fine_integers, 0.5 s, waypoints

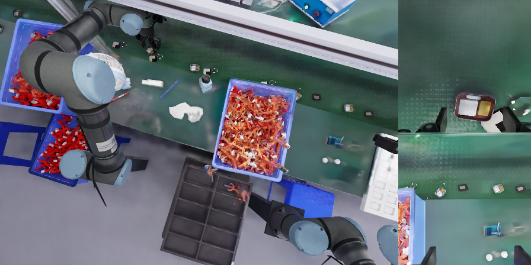R 375 -528 422, 47 2 -88, 0 -100 -2, 88. L 652 431 35, -20 5 -98, -22 -97 0, 67. Camera 149 1 1008, 15 4 -99, 29 -96 0
37522,-52756,42213,-30283,65,-7634,8760,65235,43070,3548,-30796,3467,3267,6709

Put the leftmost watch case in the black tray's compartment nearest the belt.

37522,-52756,42216,-30282,66,-7634,8760,65241,43076,2163,-30833,3301,3281,6760
